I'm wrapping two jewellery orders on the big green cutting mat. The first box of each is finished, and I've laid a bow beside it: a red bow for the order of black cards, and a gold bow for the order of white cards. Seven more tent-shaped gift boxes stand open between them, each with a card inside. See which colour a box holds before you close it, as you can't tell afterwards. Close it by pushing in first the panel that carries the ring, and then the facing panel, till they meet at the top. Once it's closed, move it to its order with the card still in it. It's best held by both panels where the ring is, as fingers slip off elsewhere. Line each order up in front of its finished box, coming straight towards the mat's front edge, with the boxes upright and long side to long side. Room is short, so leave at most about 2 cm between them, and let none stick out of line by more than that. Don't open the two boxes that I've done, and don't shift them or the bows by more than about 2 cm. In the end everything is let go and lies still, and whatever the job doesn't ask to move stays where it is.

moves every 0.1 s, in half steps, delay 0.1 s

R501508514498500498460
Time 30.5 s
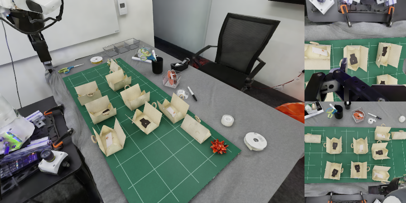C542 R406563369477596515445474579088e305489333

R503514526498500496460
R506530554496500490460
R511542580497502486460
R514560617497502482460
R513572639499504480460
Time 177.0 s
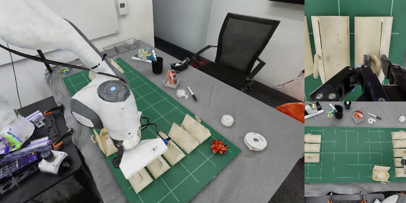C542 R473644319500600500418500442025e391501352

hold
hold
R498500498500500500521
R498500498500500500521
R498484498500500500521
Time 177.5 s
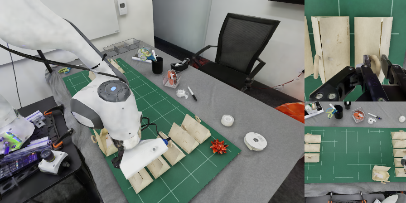C542 R473644319500600500418500443029e391501352

R498470500500500500513
R494436504e458464488
R488404506e436448490
R439394528504504502500
R390394550506506502500
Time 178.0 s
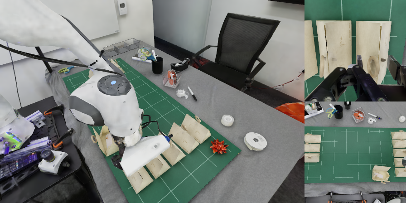C542 R475639317502600498418500443046e388498351

R341424574506508504460
R310452591506508504460
R298476598504508504460
R298490598502508500468
R314496589502508498478
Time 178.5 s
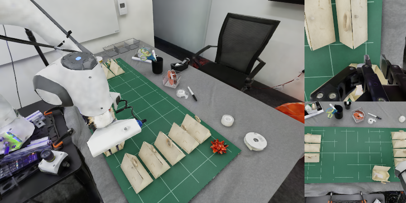C542 R453630327499600499415499447018e370486352

R333498580504508496488
R363496567504506496500
R388496556504504496500
R416494545
R435494538
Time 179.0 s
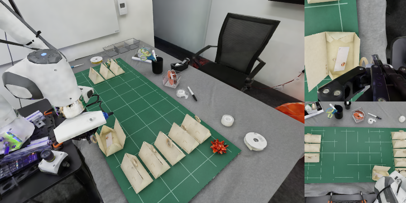C542 R428632338499600499413498450000e353481354

R451494528
R463494523
R471494519
R479494515
R481494513
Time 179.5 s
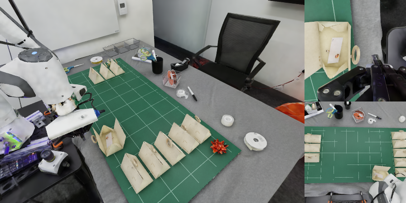C542 R422632341499600500413499451000e347479354

R483494513
R483494513
R486494511
R490494510
R494496504
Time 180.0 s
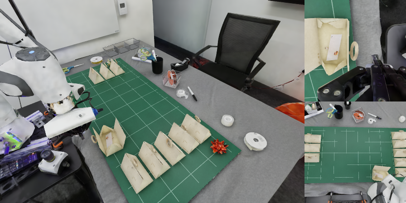C542 R421631342500600500413500450000e345479354

hold
hold
R502502496
R502504496
R502504498
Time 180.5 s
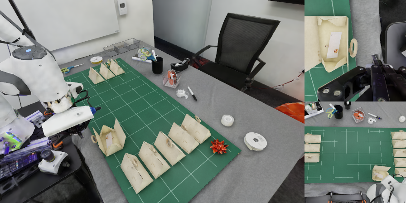C542 R420631343500600501413501451000e343479354

R502502498
R504502498
R504502498
R504502498
R504502498
R504502498
R504502498
R502502498
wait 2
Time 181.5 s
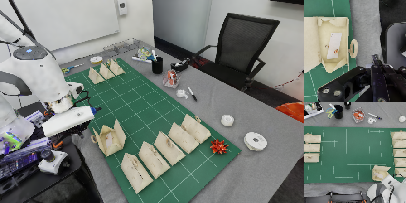C542 R420631343500600500413500451000e344479354

hold
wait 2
R500514500
R500528500
R500542502
R500552502
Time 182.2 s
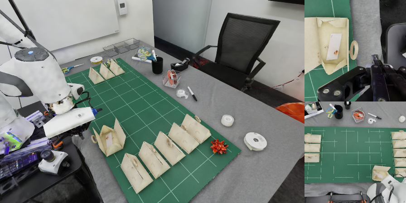C542 R421632342500600500413500451000e346479354

R508546506
R516536511
R529522515
R539512520
R543506524
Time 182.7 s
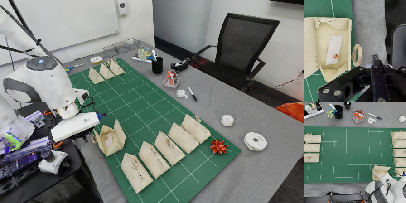C542 R422639344500600500413500451000e356481355

R545506528
R543506532
R541508532
R541508534
R541510534
